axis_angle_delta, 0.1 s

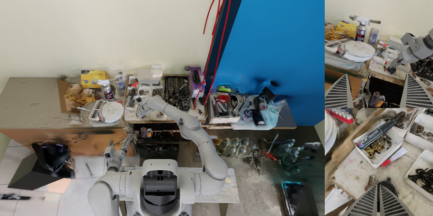R 608 168 41, 36 26 -90, 57 -82 -1, 1. L 332 264 186, 92 0 -39, 13 -94 30, 119. Camera -146 -9 1354, 52 0 -85, 0 -100 0

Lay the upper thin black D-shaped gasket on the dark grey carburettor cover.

right position: 0.2 0.1 0.0; rotation: -0.58 -0.77 0.25 0.2; gripper: 0.0
